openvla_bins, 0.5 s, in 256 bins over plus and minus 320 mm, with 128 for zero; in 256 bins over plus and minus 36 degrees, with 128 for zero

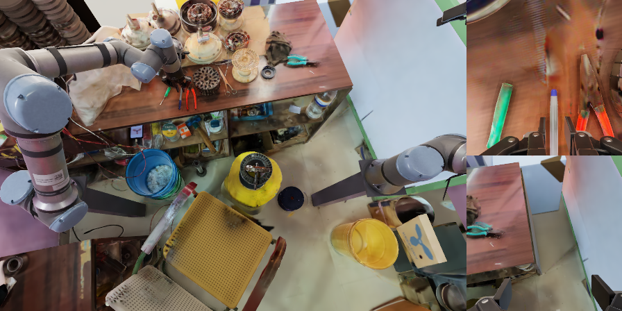R 665 -406 684, -4 -18 98, 100 -5 3, 87. L -256 -322 1095, 1 31 95, 100 4 -2, 24. Camera 962, 0 -31 -95

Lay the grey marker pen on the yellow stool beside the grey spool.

128 128 128 128 128 128 255 128 128 129 129 127 127 1
